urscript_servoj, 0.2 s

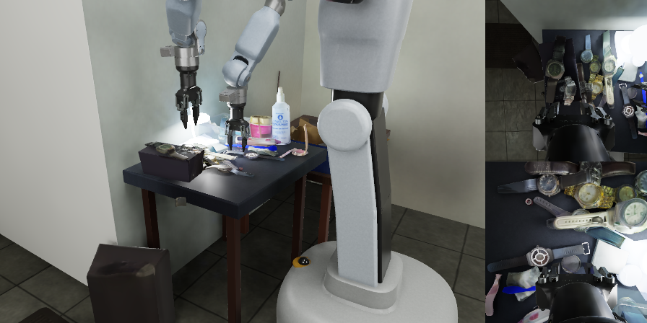R joints 28 79 -117 74 68 -27 -21, 459 -107 12, -1 0 -100, 100 1 -1, 51. L joints -37 -57 92 -89 -164 35 -55, 486 146 182, 0 -1 -100, -8 -100 1, 47. Camera -276 1160 592, 45 -80 -40, -87 -49 0
servoj([0.4923, 1.3814, -2.0348, 1.2914, 1.1817, -0.4630, -0.3734]) # right
rq_move(128) # right
servoj([-0.6495, -0.9893, 1.5982, -1.5516, -2.8547, 0.6169, -0.9534]) # left
rq_move(138) # left

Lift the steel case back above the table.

servoj([0.4873, 1.3790, -2.0337, 1.2901, 1.1819, -0.4637, -0.3708]) # right
rq_move(125) # right
rq_move(136) # left
